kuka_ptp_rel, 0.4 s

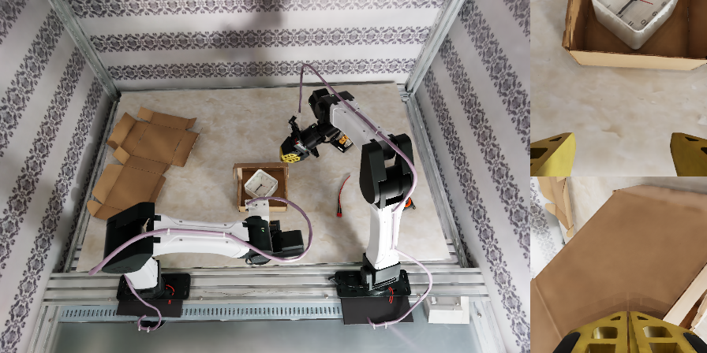R joints 15 118 97 -69 -52 11, 335 -66 149, -23 75 -62, -2 -64 -77, 0. L joints -80 100 68 -56 -37 -85, 140 9 95, 60 5 -79, 7 -100 -2, 59. Camera -169 -28 936, 49 2 -87, -1 -100 -2

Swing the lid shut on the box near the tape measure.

R: PTP_REL {A1 3.66, A2 -10.36, A3 -17.02, A4 13.38, A5 6.49, A6 7.51}
L: GRIP(59.6)
